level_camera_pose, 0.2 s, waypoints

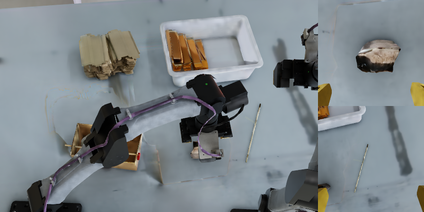R 354 749 539, 1 88 47, 100 1 -4, 93. L 132 944 475, 8 100 3, -99 9 -9, 82. Camera 1053, 0 85 52, 100 0 0
R589687385501588547600501496093 L533736369508600503401509491082

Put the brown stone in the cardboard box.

R588687385 L533740369505600503401505490083
